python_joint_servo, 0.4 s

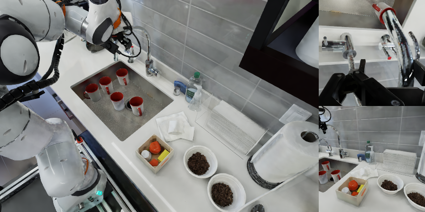R joints -12 -9 48 -131 24 153 6, 492 371 492, 34 35 -87, -25 93 28, 74. Camera 76 -370 1047, 41 45 -79, 74 -68 0
arm.servo_j([-0.210, -0.157, 0.837, -2.286, 0.428, 2.672, 0.100])
arm.gripper.move(0.074)

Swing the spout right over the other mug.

arm.servo_j([-0.150, -0.209, 0.657, -2.333, 0.604, 2.657, -0.321])
